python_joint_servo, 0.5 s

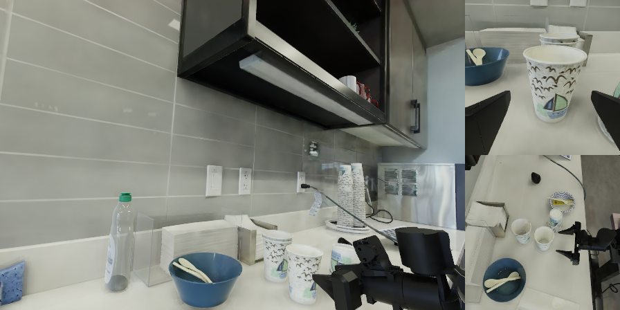R joints 18 76 26 39 23 4, 383 55 86, 98 -8 -17, -8 -100 1, 86. Camera 151 564 295, 75 -66 8, -66 -75 6
arm.servo_j([0.316, 1.320, 0.451, 0.678, 0.396, 0.064])
arm.gripper.move(0.086)

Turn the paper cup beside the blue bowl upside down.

arm.servo_j([0.288, 1.484, 0.510, 0.787, 0.402, 0.064])
